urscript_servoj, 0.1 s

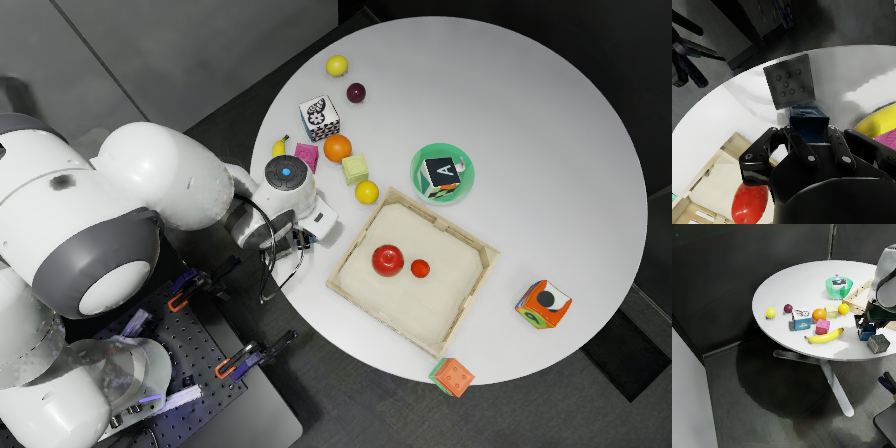R joints 8 27 -2 -141 4 168 33, 464 39 30, 0 0 -100, 50 87 0, 45. Camera 340 -255 1063, 18 24 -95, 78 -63 -1
servoj([0.1353, 0.4682, -0.0397, -2.4661, 0.0687, 2.9338, 0.5672])
rq_move(125)

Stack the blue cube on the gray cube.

servoj([0.1415, 0.4396, -0.0455, -2.4877, 0.0662, 2.9270, 0.5672])
rq_move(242)
